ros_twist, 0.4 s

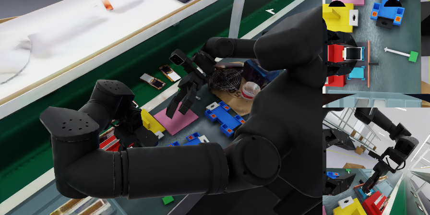R 305 89 178, -36 92 -14, 61 12 -78, 75. L 354 257 41, 2 0 -100, 1 100 0, 41. Camera -56 497 862, 47 -44 -77, -69 -73 0

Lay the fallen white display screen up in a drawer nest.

right_twist: {linear: {x: 0.000, y: 0.000, z: 0.000}, angular: {x: 0.00, y: 0.00, z: 0.00}}
right_gripper: {position: 0.075}
left_twist: {linear: {x: -0.002, y: 0.000, z: -0.014}, angular: {x: -0.01, y: 0.01, z: 0.00}}
left_gripper: {position: 0.035}
